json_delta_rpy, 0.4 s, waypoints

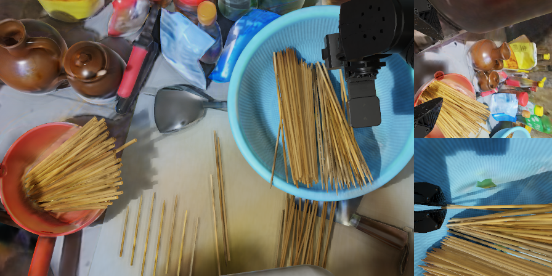R 585 -168 75, 26 -6 -96, -20 97 -11, 3. L 265 451 210, 74 -29 -60, -36 -93 1, 92. Camera 152 30 1093, 24 3 -97, 12 -99 0

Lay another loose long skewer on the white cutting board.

{"right": {"position": {"x": -47.3, "y": 17.1, "z": 67.9}, "rotation": {"roll": -2.3, "pitch": -8.0, "yaw": 6.0}, "grip": 0.00}}
